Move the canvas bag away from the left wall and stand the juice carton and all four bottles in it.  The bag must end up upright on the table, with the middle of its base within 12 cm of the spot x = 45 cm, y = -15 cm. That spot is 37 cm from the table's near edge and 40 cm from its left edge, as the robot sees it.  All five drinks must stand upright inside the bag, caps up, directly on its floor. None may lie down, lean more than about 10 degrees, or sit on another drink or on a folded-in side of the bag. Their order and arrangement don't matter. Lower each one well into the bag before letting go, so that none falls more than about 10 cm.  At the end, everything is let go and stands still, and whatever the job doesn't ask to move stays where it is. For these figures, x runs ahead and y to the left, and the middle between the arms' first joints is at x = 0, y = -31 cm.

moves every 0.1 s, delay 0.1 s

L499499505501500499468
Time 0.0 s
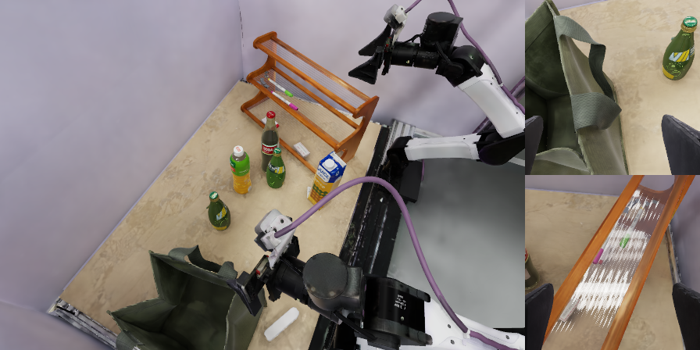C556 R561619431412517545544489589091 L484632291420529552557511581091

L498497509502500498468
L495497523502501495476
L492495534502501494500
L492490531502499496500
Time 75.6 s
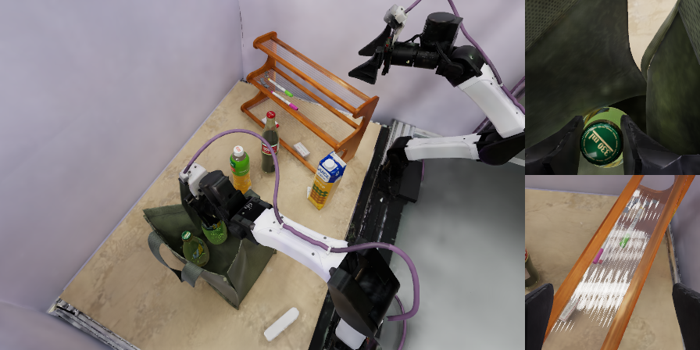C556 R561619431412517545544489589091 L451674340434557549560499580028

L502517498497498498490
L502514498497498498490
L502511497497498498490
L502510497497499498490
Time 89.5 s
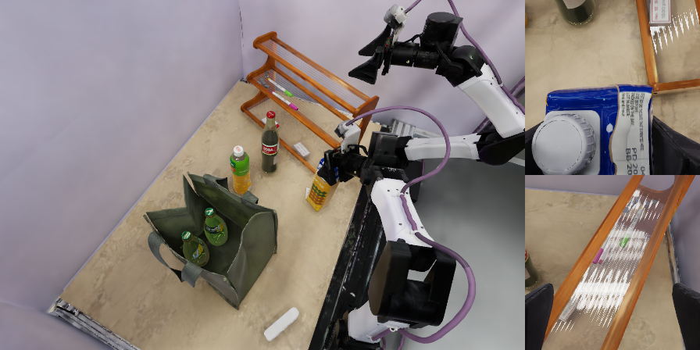C556 R561619431412517545544489589091 L542670373449552569583508555065

L487416509522495504490
L491415514526495503490
L492415515527495502490
L492415515527495502490
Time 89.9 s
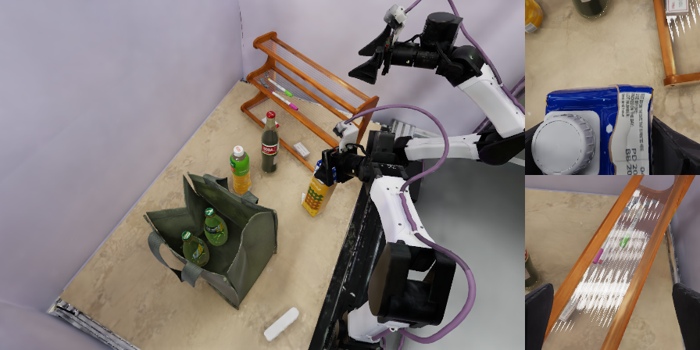C556 R561619431412517545544489589091 L540669371448555566583514554065

L492417515527495502490
L492422513526495501490
L488414503524495502490
L484413491520495502490
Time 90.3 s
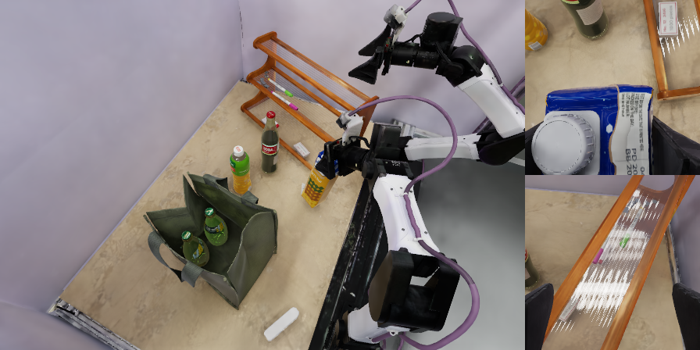C556 R561619431412517545544489589091 L539658372447548571583510555065

L481416481516496502490
L478426472511497502490
L477437468507497503490
L478445470505498503490
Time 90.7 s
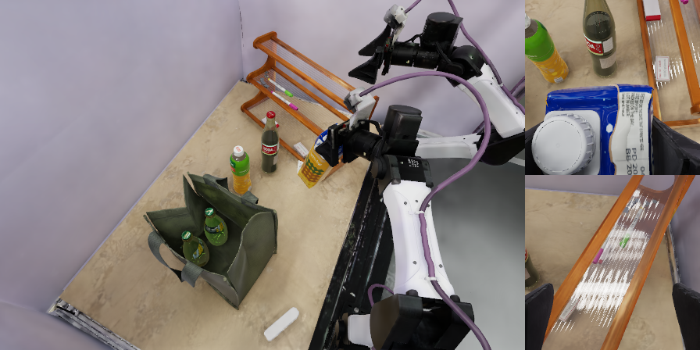C556 R561619431412517545544489589091 L533631366444534575581502559065

L481447474504500503490
L483446477506501502490
L484444479507502502490
L486442481509504502490
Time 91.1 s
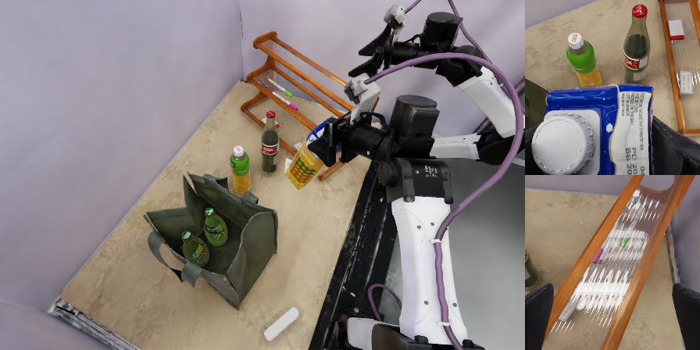C556 R561619431412517545544489589091 L525614353438529573577506563065

L487442483509505502490
L489443486509507502490
L491445490508508502490
L494454496507509501490
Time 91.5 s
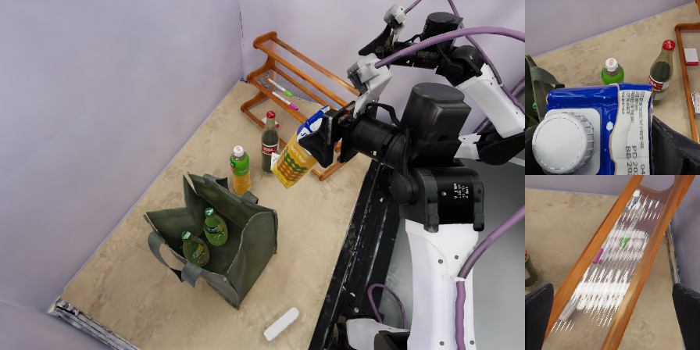C556 R561619431412517545544489589091 L517593339434520572574504567065

L496463505504509501490
L500483520500510499490
L503499534497511497490
L507512546495513496490
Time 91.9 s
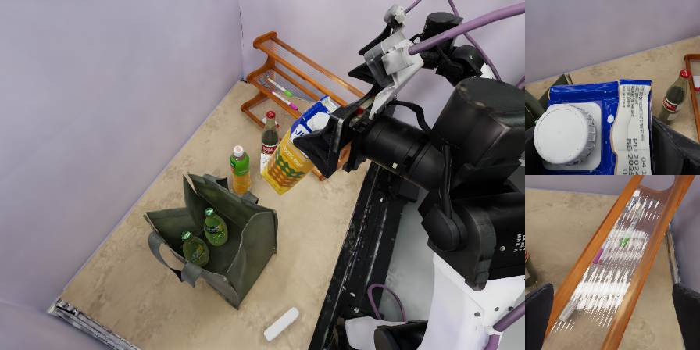C556 R561619431412517545544489589091 L512576324430511570571502570065

L509516552496513495490
L509513553499513496490
L508507551502512496490
L507502549505511497490
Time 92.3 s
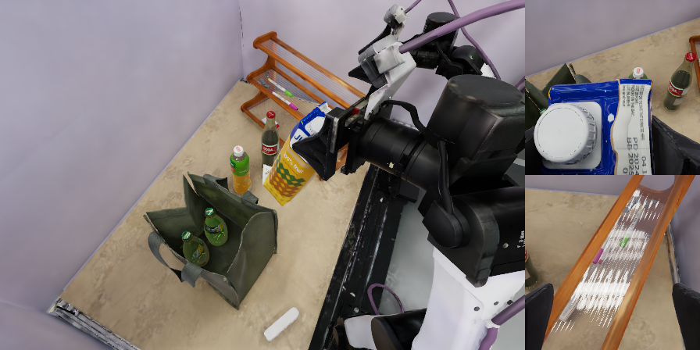C556 R561619431412517545544489589091 L512579324432518571573506568065

L506501548505510497490
L506500546505509497490
L505498542506508498490
L505493532508506498490
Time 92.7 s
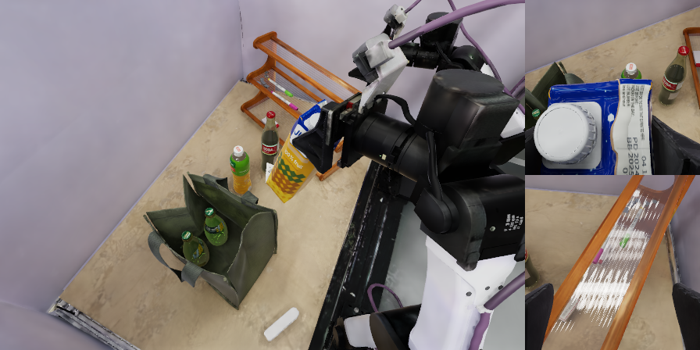C556 R561619431412517545544489589091 L513583330436522573576508564065

L504485517510504499490
L503476503512502501490
L500472497513500503490
L499471496513499503490
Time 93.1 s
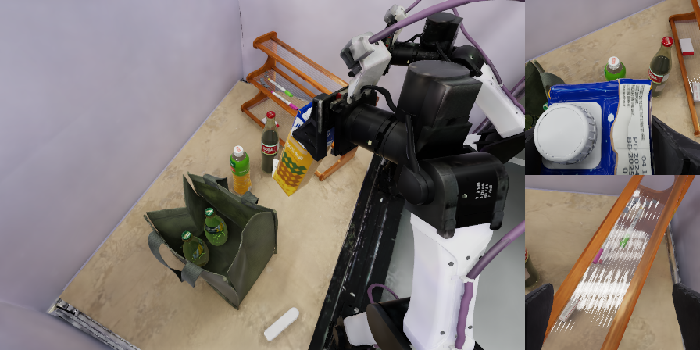C556 R561619431412517545544489589091 L514587337441527576580506560065

L499472496512499503490
L498474497512499503490
L498476499511499503490
L498478502510499503490
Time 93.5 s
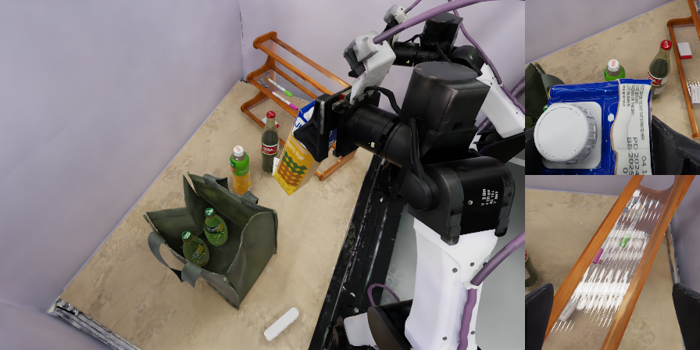C556 R561619431412517545544489589091 L514585336441525577580505560065

L497480505509499502490
L497484509508499502490
L496485511507499502490
L496485511507499502490
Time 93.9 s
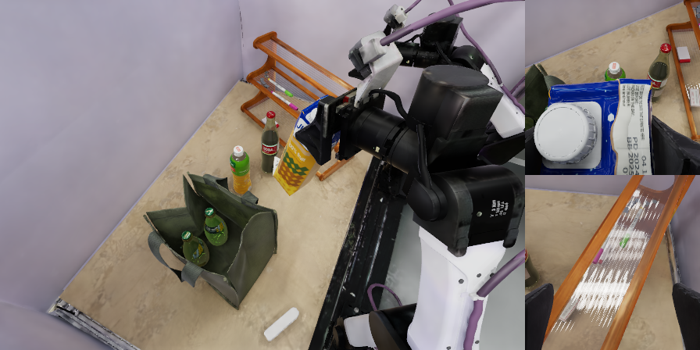C556 R561619431412517545544489589091 L515584334440523577580504560065

L493485508507498502490
L490485506508498502490
L481484497508496502490
L474484490508495502490
L468484485508496502490
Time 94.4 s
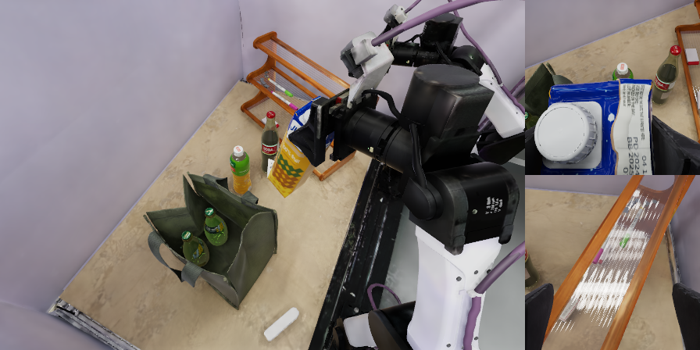C556 R561619431412517545544489589091 L510584332436523574576505565066

L467484482508497502490
L473483483509499503490
L476482484509501504490
L477482486509502504490
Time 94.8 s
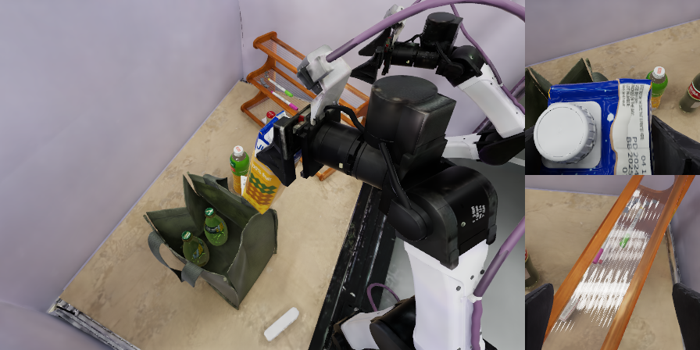C556 R561619431412517545544489589091 L496585323427525564567505574067

L474480488509503505490
L471479489509502506490
L470478490509502506490
L471478493509503507490
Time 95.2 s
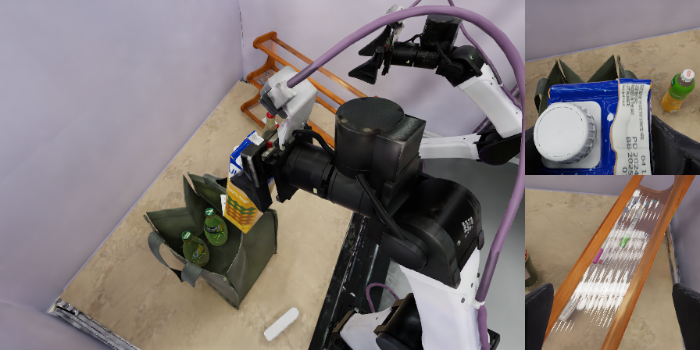C556 R561619431412517545544489589091 L486586313422526557560503580067

L469479496508504507490
L466479498508504508490
L469483506506506506490
L473486511505507505490
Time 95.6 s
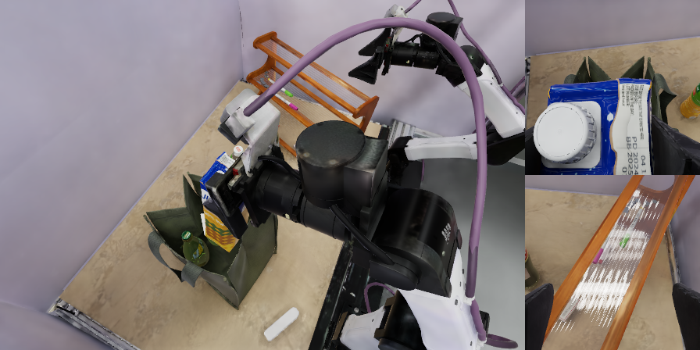C556 R561619431412517545544489589091 L476587304419528551553501585067

L481496520503509502490
L488507524500509498490
L491518525498509494490
L490527526496508491490
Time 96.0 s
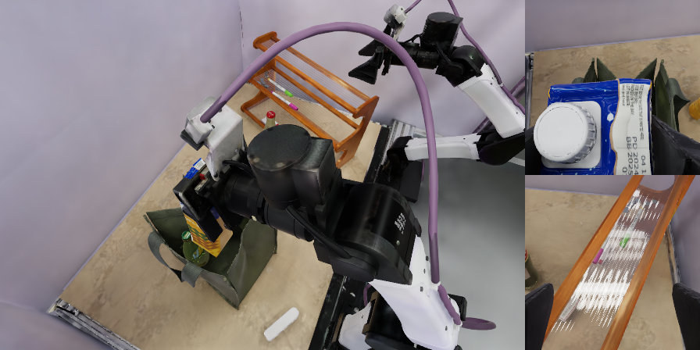C556 R561619431412517545544489589091 L468591305419533550553501585067

L491530524495507490490
L492532524496507490490
L493533523496506491490
L495528520498505493490
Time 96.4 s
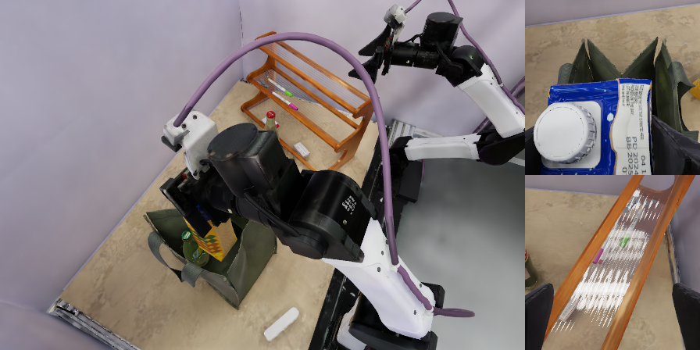C556 R561619431412517545544489589091 L464602309426546549555501583066

L497536519498504495490
L498540519500504497490
L500531517502504500490
L507521514505504504490
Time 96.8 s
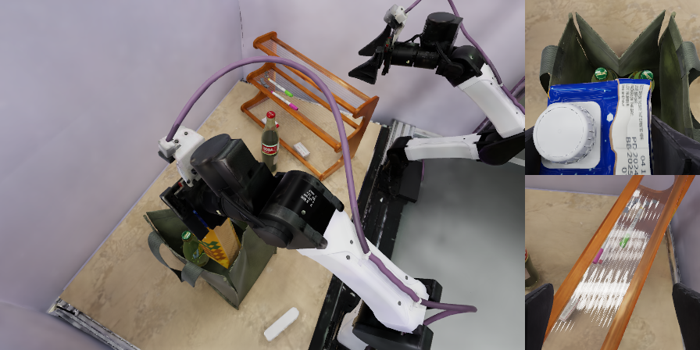C556 R561619431412517545544489589091 L462619313432558545556502583066

L510511513508504508490
L511503512509504510490
L513514511508504506490
L512532513505504501490
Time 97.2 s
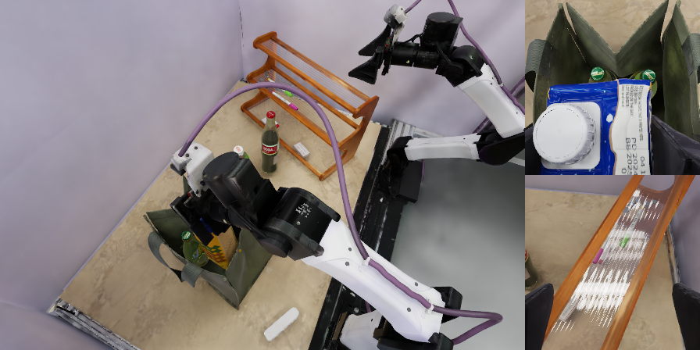C556 R561619431412517545544489589091 L462625314429553546556503583067

L510537514503504498490
L511551516500504492490
L509546517500503492490
L505524516503502497490
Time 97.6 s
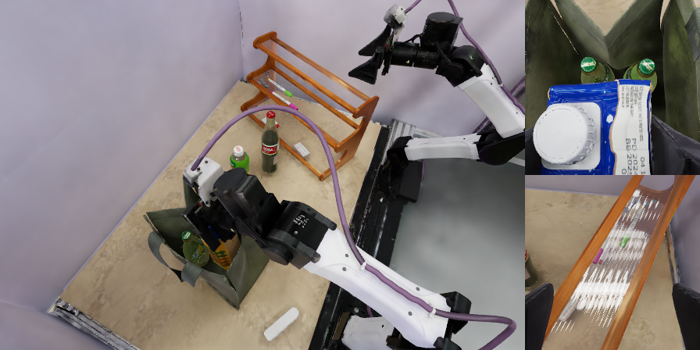C556 R561619431412517545544489589091 L464638315431556546557504582066

L501520521504502498490
L498522525503502497490
L498531529502502495490
L499541530500502493490
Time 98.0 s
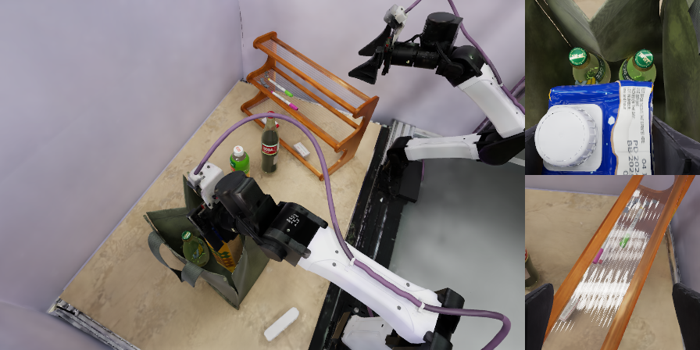C556 R561619431412517545544489589091 L464645318432558545558504582066

L501544527499501491490
L503542523499501492490
L504536519500500494490
L505530516502500496490
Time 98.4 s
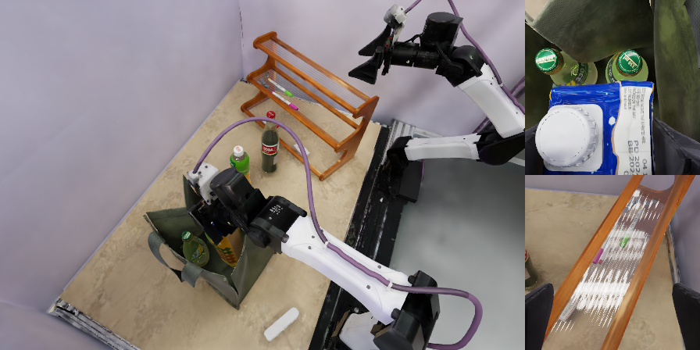C556 R561619431412517545544489589091 L463658324437564543559504581066

L506523512502500497490
L506520510503500497490
L507519509502501497490
L507518509502501497490
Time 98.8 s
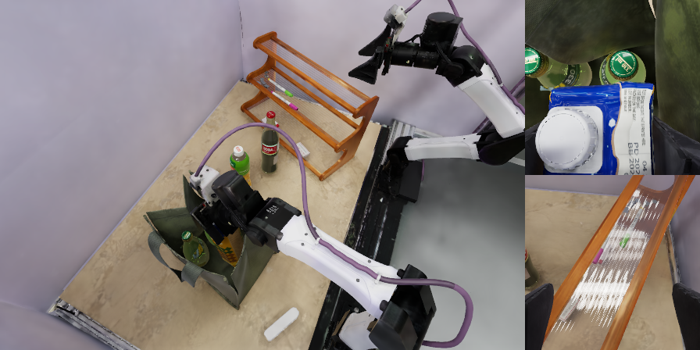C556 R561619431412517545544489589091 L463663326437565542558503581067

L508518508502501497490
L509518508502501496490
L509517508502501496490
L509516508502501497490
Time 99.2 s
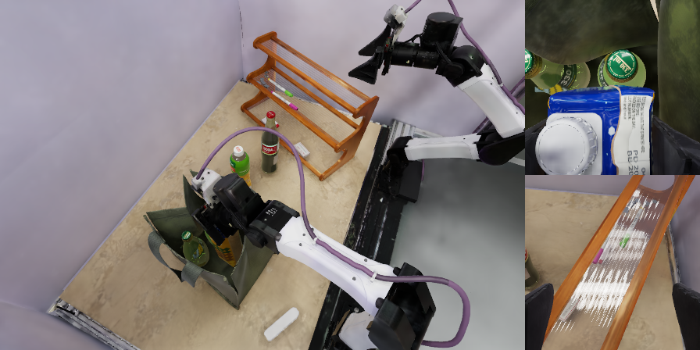C556 R561619431412517545544489589091 L463666327437565542558503581067

L509516508502501497490
L508515508502501497490
L508511507502501497490
L507509507502502497490
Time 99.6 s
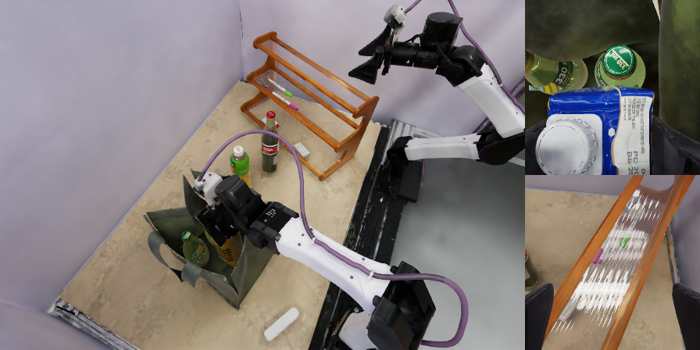C556 R561619431412517545544489589091 L464669327437565542558504582067

L507509507502502497490
L507509507502502497490
L507509507503501497490
L507509507502502497490
L507509506502502497490
L508509505501502496490
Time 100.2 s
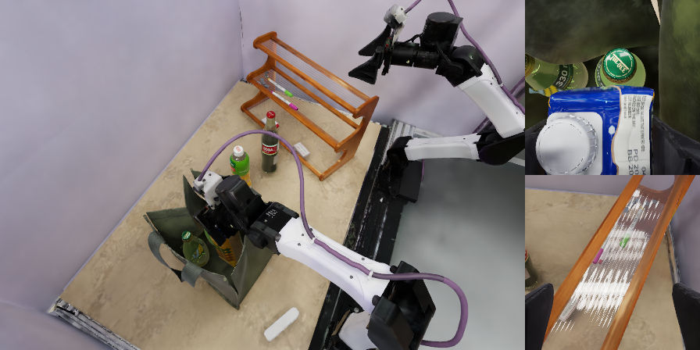C556 R561619431412517545544489589091 L463669328436564542557504582067

L509509504501502496490
L510509503500502495490
L510509502500502495490
L510509502500502495490
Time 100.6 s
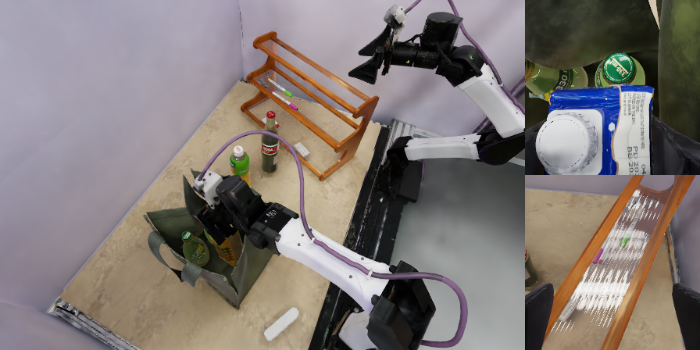C556 R561619431412517545544489589091 L462669328435563543557504582066

L510509501500502495490
L512509500500501494490
L514509498499501494490
L517508496499501493490
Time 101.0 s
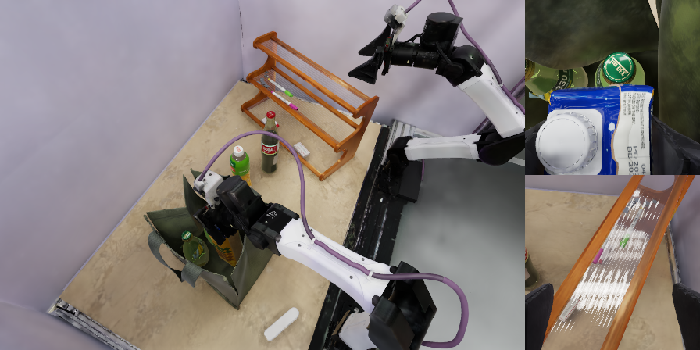C556 R561619431412517545544489589091 L462669328435562543557504582065

L521508493498501492490
L523508491498501492490
L524508490497501491490
L521508490497501492514
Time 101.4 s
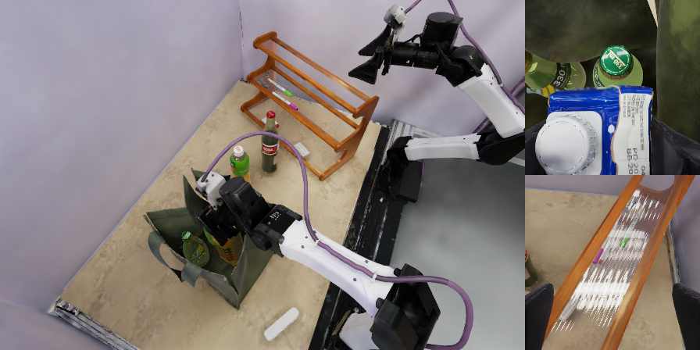C556 R561619431412517545544489589091 L464669328435562543557503582065

L517508492497502492512
L514507493497502493511
L509511489494501495500
L505515485491500496500
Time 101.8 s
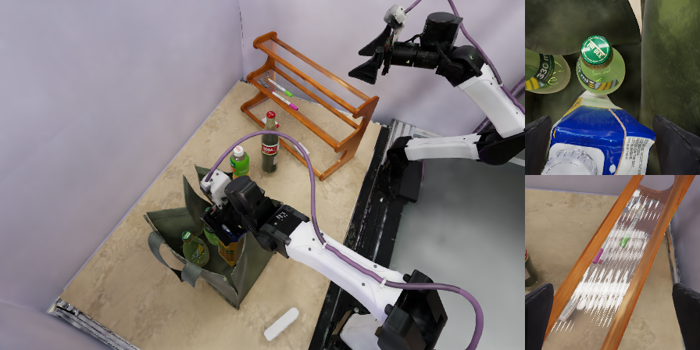C556 R561619431412517545544489589091 L468667330438562548559496581077

L504516482490499496500
L503511482489499496500
L504506482490499496500
L504490483490499496500
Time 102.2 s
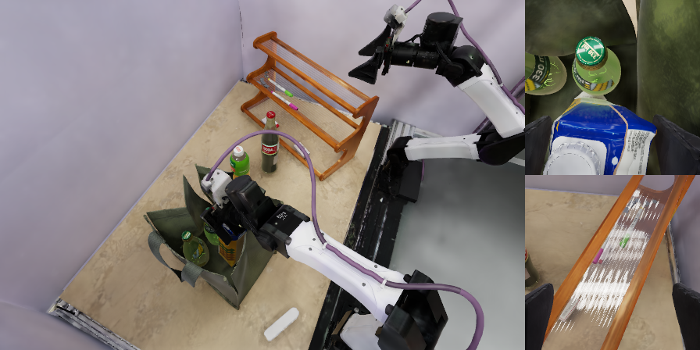C556 R561619431412517545544489589091 L469667330438562549560496580077

L503473485491499496500
L502453487493499497500
L501444488493499498500
L503451487492499496500
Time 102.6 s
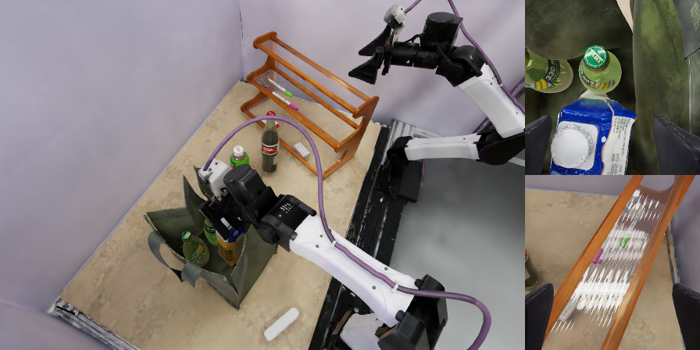C556 R561619431412517545544489589091 L469654330438561549560497580077

L504462486490499493500
L507480489488499492482
L509491494488500492482
L512501507488502493487
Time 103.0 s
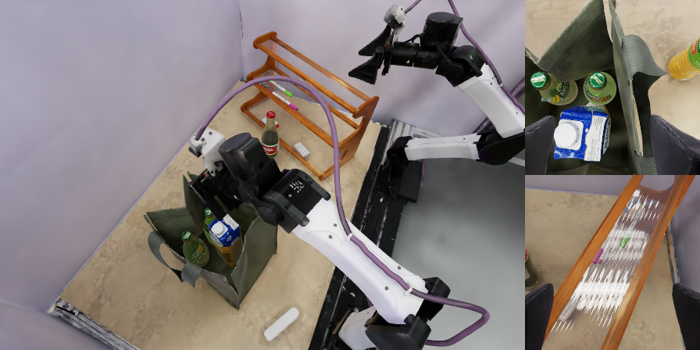C556 R561619431412517545544489589091 L468633331436558551560496580066

L514504518490503495500
L511507519491503497500
L509511521492502498500
L505512522493501500500
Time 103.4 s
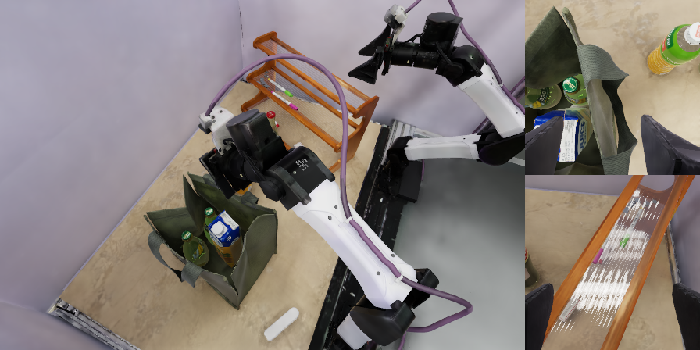C556 R561619431412517545544489589091 L474630341443560556568496574059

L504510527495501501500
L503514531496501502500
L501514535497502504500
L498513535498501505500
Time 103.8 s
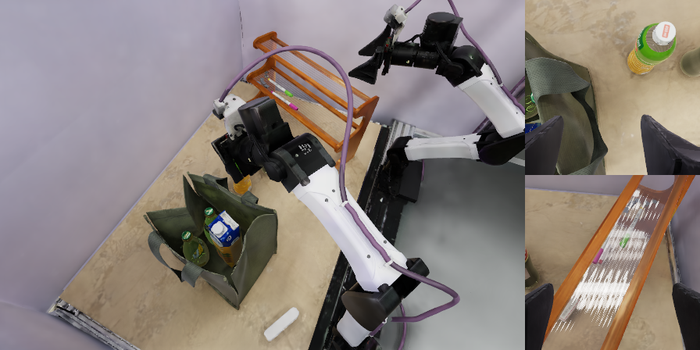C556 R561619431412517545544489589091 L479632351447561560573497568059

L495518536499501505500
L493522536500501505500
L492525534500502506500
L490535532500502505500
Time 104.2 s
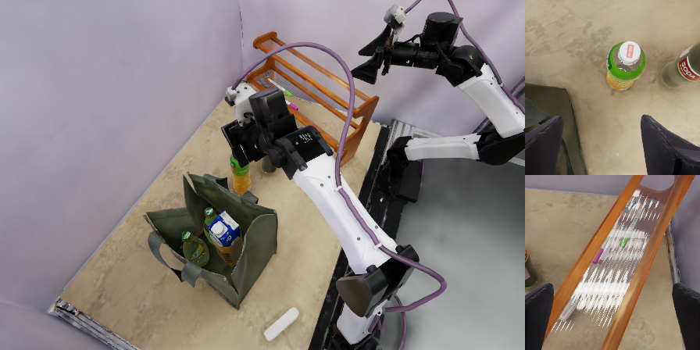C556 R561619431412517545544489589091 L482635364450556566578496562059

L488543531499503505500
L487546528499504505500
L487535520498503505500
L487530516499503505500
